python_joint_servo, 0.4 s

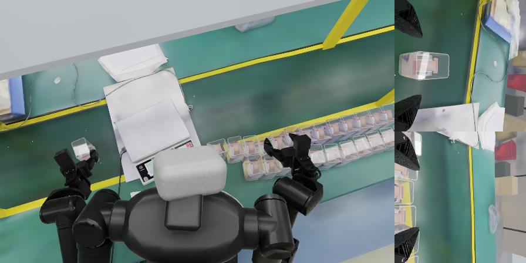R joints 18 -6 -29 -154 19 70 60, 379 -344 246, 81 20 -56, 25 -97 2, 92. L joints 44 7 45 -147 58 55 26, 275 482 163, 67 37 -64, 50 -86 2, 92. Camera -33 -26 1284, 37 1 -93, 5 -100 1
right.servo_j([0.318, -0.113, -0.504, -2.694, 0.326, 1.221, 1.049])
right.gripper.move(0.092)
left.servo_j([0.764, 0.128, 0.791, -2.570, 1.004, 0.953, 0.453])
left.gripper.move(0.092)

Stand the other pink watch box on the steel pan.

left.servo_j([0.807, 0.179, 0.768, -2.548, 1.042, 0.894, 0.494])
